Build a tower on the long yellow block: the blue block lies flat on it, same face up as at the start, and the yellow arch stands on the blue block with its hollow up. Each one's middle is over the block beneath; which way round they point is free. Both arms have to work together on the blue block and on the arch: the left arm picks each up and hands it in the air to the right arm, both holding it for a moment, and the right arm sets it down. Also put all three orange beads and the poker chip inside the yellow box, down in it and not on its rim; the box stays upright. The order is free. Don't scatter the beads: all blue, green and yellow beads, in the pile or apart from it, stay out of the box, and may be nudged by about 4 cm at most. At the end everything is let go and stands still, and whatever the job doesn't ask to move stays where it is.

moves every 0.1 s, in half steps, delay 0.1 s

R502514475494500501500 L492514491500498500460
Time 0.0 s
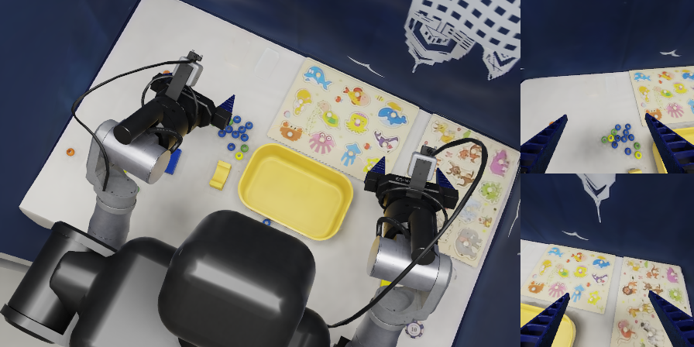C576 R572793329520558579597499477104e541789228 L474794372545557568585497447103e420790278

R506528449488498503500 L480528480500498500460
R511534436486498502500e541490438 L477538473498498501461e444494457
R512534433486500502500e548486431 L476536471500498500481e435488461
R507534436486498502500 L476536471501498502492
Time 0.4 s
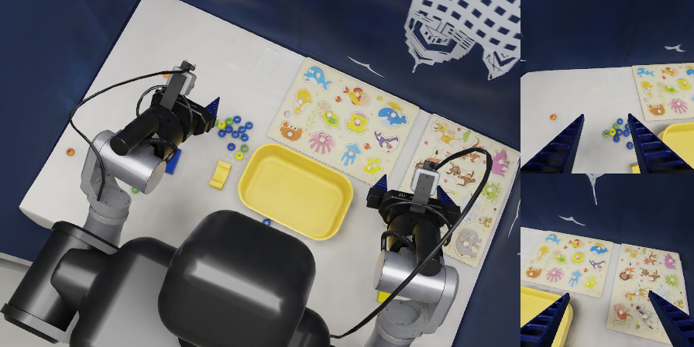C576 R573798320518564575598499478104e544788221 L470799369544557569586497449056e415790272

R507534436486500502500 L478538470
R510534434486500502500e526480440 L479536472498498501500e449482463
R509534437484498503500e530476439 L479536472e441476469
R511534436484498503500 L477536473502498504500
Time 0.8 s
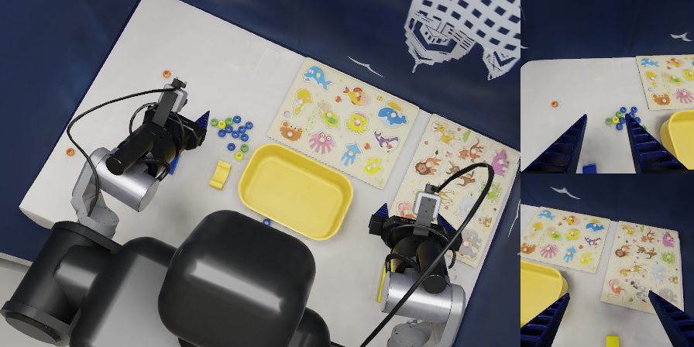C576 R574805307515572568598499479104e549785209 L465806364542557570587497450052e406787263

R509534435486500502500 L476540471
R510534434486500502500 L480540469e464476463
R509534435486498502500 L477540473498496501500e460474469
R510536434486500502500e503474448 L476540471
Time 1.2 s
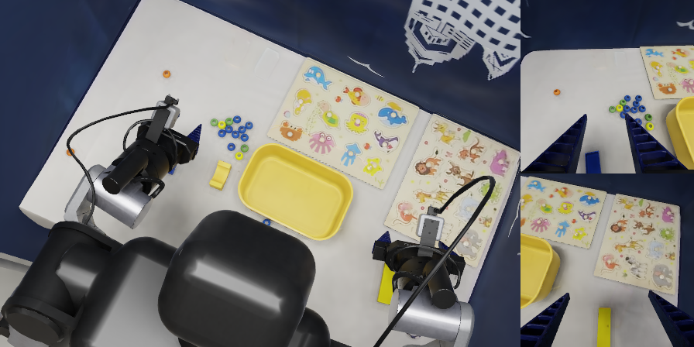C576 R575812294513579560598499480104e550782200 L461813359540557572588498452052e399783254

R509534435486500504500e504474450 L478540470
R510534434485500505500 L475540472498498501500
R512536433484500503500 L475540472498496501500
R510536434484498503500 L477538473
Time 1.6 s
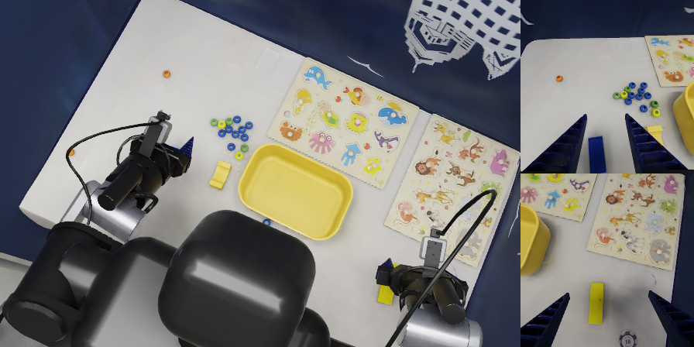C576 R577818281511585552598499481104e549777191 L456820354539557573589499454052e395778247

R509536435486498502500 L477538473498496501500e482478475
R510534434486500502500 L476540471e483478477
R509534435486500504500 L478540470
R509538437486500504500 L476540471498498501500
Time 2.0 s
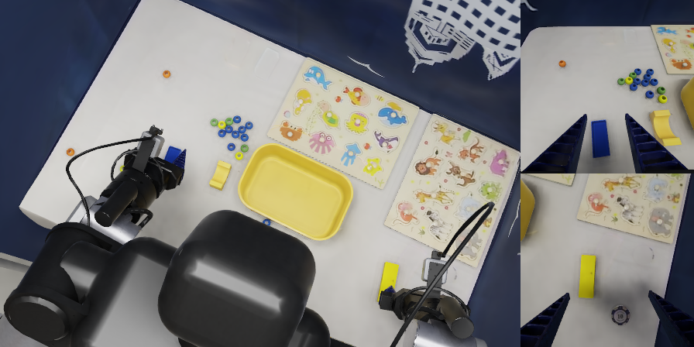C576 R578826268508590543599499483104e547773184 L451827349537557573590499456052e394775242

R508542438486500502500 L476538471499496503500
R506540445486500502500 L479536472
R504526465490500502500 L487524481e493490490
R502524475492498501460 L489520485500498500500
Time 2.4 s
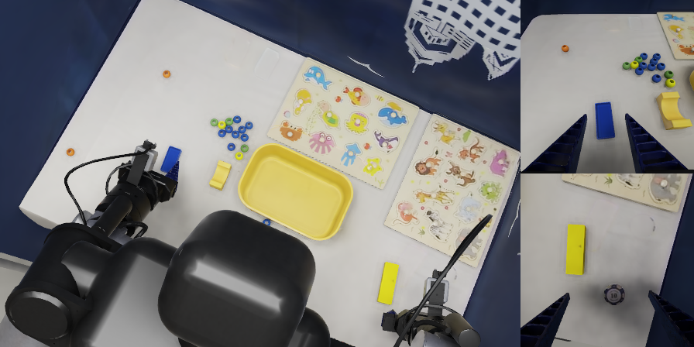C576 R580833257507593535599499483104e546770180 L446834344535557574591500458052e394772237

R502526475492498501460 L490518487
R502528475493500503466 L489520485
R503522481495500502485 L493516488
R500518485494500501495 L493514490
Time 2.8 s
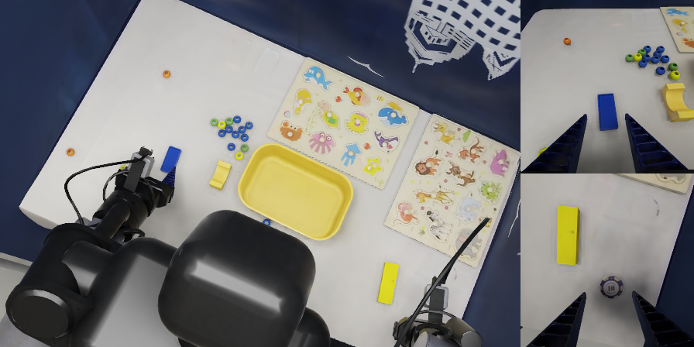C576 R581838253505595530599500483059e546769179 L444837342534557575591500458052e393771235

R499514487 L496512491
R500512489496498502500 L496510491498498501500
R502512490 L497508493
R500512491496500502500 L497508493e492496501
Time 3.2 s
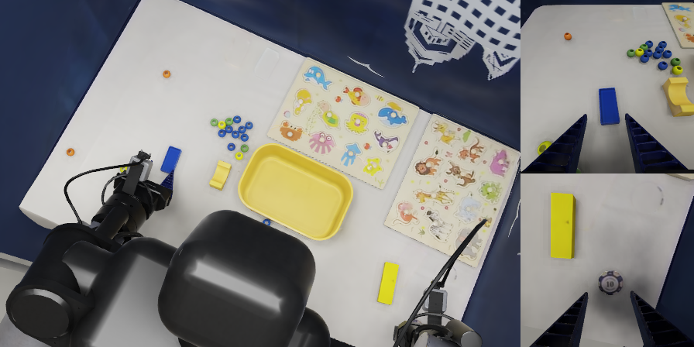C576 R581840250505596528599500484057e546769179 L443839341534557575591500459052e393770234

R499510492 L497508493e488494503
R499508494 L497508493
R501504497 L500504496
R499504498 L501504497
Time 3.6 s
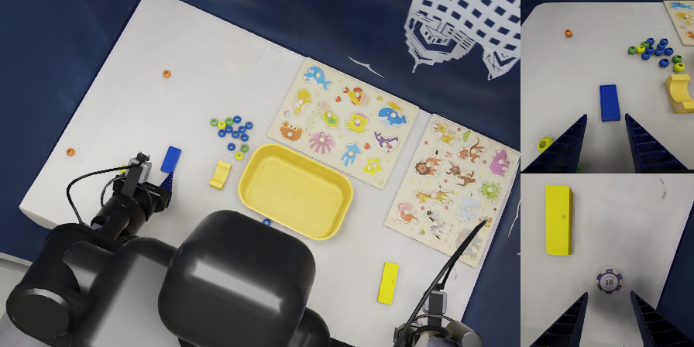C576 R581842249504596527599500484057e546769179 L442840340534558575591500459052e392769235

L501502497
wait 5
R501504502
R501508502
R502512504
R502512505
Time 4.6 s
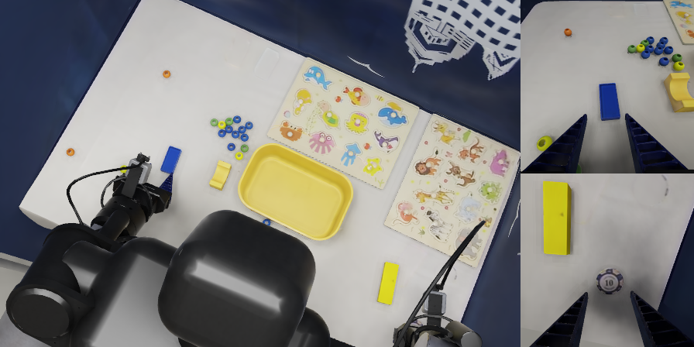C576 R581843249504596526599500484057e546770179 L442840340534558574591500459052e392769235

R502512505
R501510506498498501500
R501510506
R502510505
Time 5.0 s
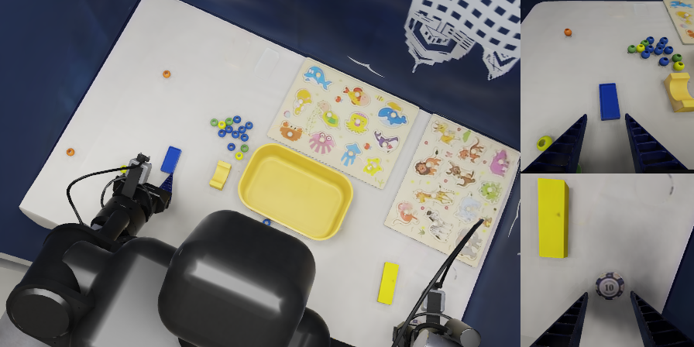C576 R581846250504597526599500484057e546771180 L442840340534558574591500459052e392769235

R503512503
R502510505
R500508504
R501506502
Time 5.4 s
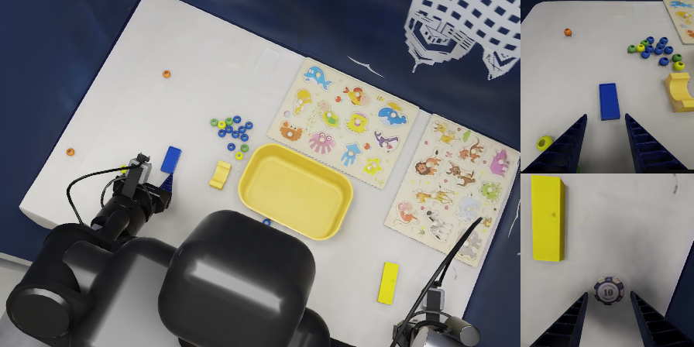C576 R581848251504597525599500485057e547771181 L442840340534558574591500459052e392769235

R500508500
R500508500
R499508503
R500500500
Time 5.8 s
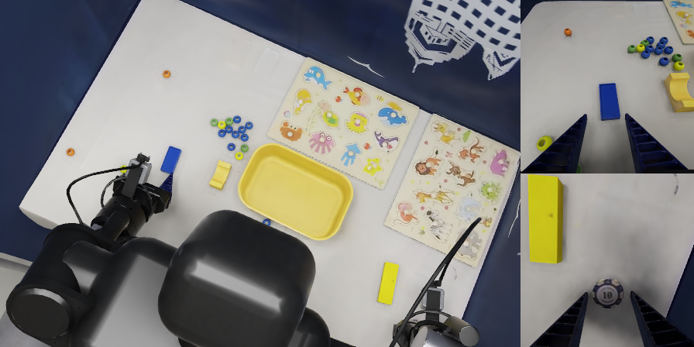C576 R582849251504597526599500485057e546772182 L442840340534558574591500459052e392769235

R500500500
hold
hold
R499500498500500500473
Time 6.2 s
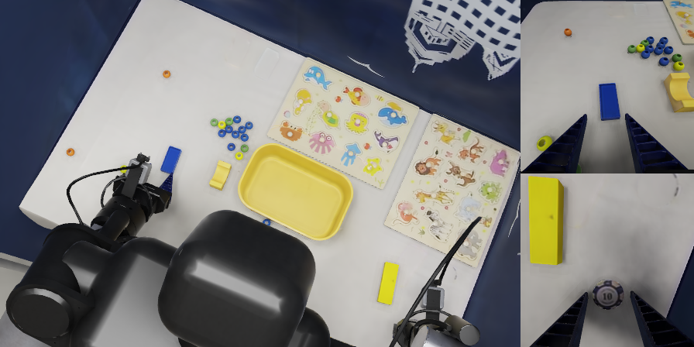C576 R582849251504597526599500485057e547772182 L442840340534558574591500459052e392769235

R499500498500500500473
R500500500500500500483
R500500500500500500490
R499500498500500500490
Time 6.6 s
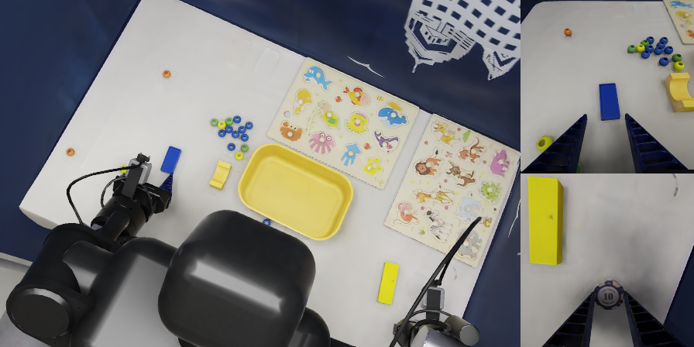C576 R582849251504597526599500485040e547772182 L442840340534558574591500459052e392769235

R500500500500500500490
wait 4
R495472504500492500490
R492442508500484500490
R501452508501488497490
R492460521501488497490
R475454533502484499490
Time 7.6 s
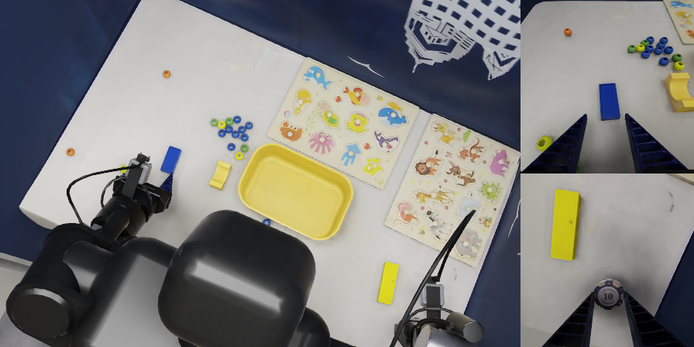C576 R580841252501597525600500493040e550770181 L442840340534558574591500459052e392769235

R471442548504480498490
R481462532502486499490
R477470538502486499490
R467468545500482500490e554490529
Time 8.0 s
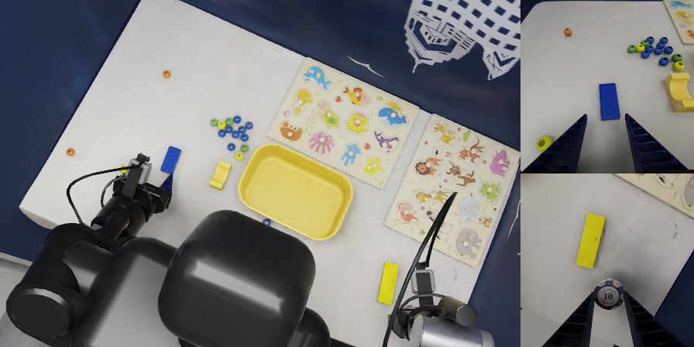C576 R575833259499597525600500504040e556770185 L442840340534558574591500459052e392769235

R460462559504476498490e566486536
R476476539501484497490
R470484541502486499490
R464486553502484499490e546496550
